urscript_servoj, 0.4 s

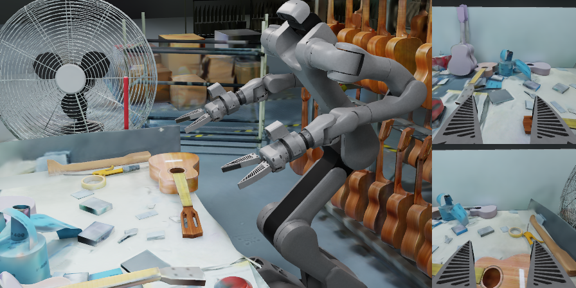R joints -128 5 8 -164 6 -16 6, 347 -264 237, 94 -1 -35, -2 -100 -1, 119. L joints 127 -2 -9 -163 -6 16 -5, 353 263 237, 94 0 -34, 0 -100 -1, 118. Base. Camera 895 1558 853, -33 -88 -34, -94 35 0
servoj([-2.2393, 0.0796, 0.1426, -2.8601, 0.0993, -0.2771, 0.1016]) # right
rq_move(2) # right
servoj([2.2155, -0.0416, -0.1603, -2.8461, -0.1081, 0.2771, -0.0892]) # left
rq_move(3) # left
set_base([0.000, 0.000, 0.0000])

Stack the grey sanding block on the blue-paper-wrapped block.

set_base([0.013, 0.015, 0.0000])
